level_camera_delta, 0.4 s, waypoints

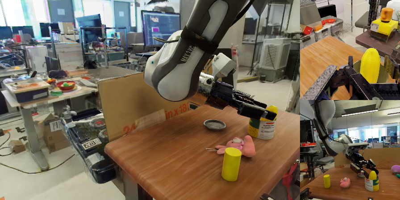R 312 214 492, 94 32 -14, -15 0 -99, 57. Camera 285, -1 33 94, 100 2 0

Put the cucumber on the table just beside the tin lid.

R483469509502499513499
